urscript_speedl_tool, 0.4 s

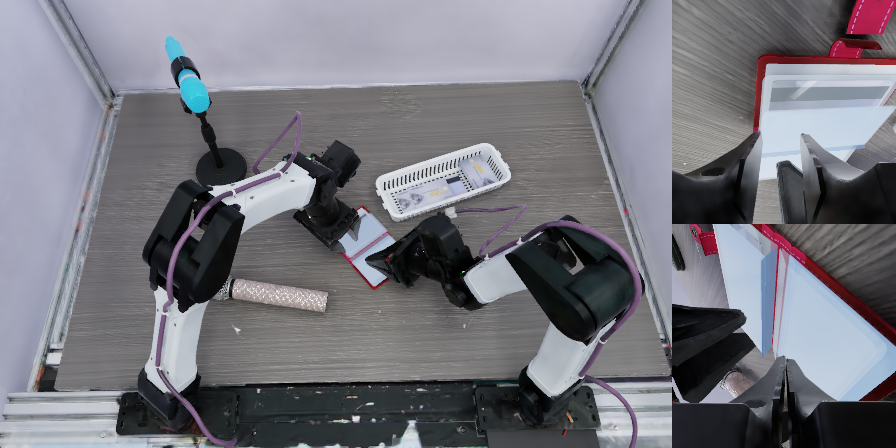R 53 939 449, -57 60 56, 44 80 -41, 0. L -4 932 485, 12 98 14, 68 -19 71, 31. Camera 960, -2 87 49, 100 2 0

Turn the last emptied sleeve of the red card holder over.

speedl(in_tool([0.000, -0.001, 0.000, 0.00, 0.01, 0.00]), a=5) # right
rq_move(255) # right
speedl(in_tool([-0.001, 0.000, 0.001, 0.00, 0.00, 0.00]), a=5) # left
rq_move(174) # left
